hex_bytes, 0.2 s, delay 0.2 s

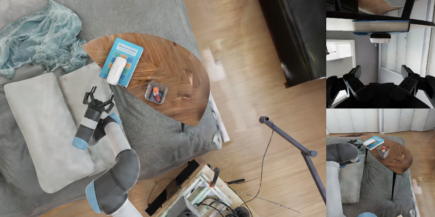R -294 1266 233, 37 4 93, -93 0 37, 85. Camera 1361, 0 99 11, 100 0 0

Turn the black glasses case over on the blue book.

done
